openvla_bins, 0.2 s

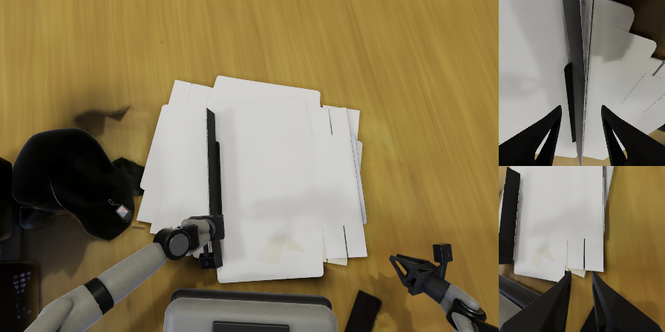R 411 260 747, -43 -35 83, 88 3 47, 26. L -123 180 835, -1 5 100, -100 8 -1, 52. Camera 970, 0 -20 -98

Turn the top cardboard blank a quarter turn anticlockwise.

128 128 128 128 128 128 79 127 129 130 128 127 128 148
